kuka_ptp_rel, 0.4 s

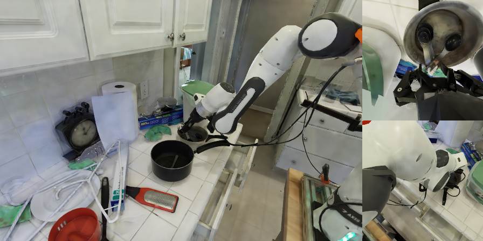R joints -28 34 9 -122 -25 192 -3, 672 -166 69, 57 -6 -82, -11 98 -15, 62. Camera 315 551 585, 40 -76 -51, -86 -50 7

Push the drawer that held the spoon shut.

PTP_REL {A1 -2.04, A2 -3.64, A3 1.54, A4 -3.50, A5 -0.67, A6 -0.33, A7 0.20}
GRIP(61.9)
